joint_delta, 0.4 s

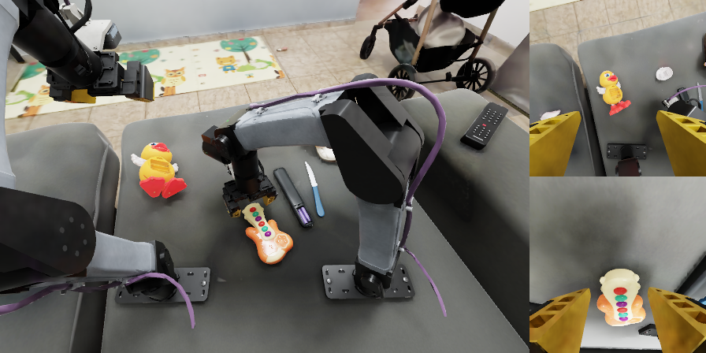R joints 53 112 78 -63 -5 29, 181 36 38, -14 -6 -99, 41 -91 -1, 70. L joints 14 78 98 -84 6 10, 274 280 307, 47 1 -88, 3 -100 1, 93. Camera -102 14 570, 58 -2 -81, -2 -100 1

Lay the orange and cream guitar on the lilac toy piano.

R500521469534497499501
